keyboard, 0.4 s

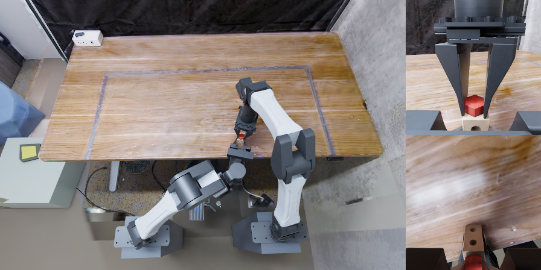R 148 818 378, -1 100 -2, 94 0 -33, 19. L 150 871 382, 22 -1 98, 98 0 -22, 27. Camera 892, -1 90 43, 100 1 0

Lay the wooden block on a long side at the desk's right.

R> e1 x19 L> a1 r8 s1 z34
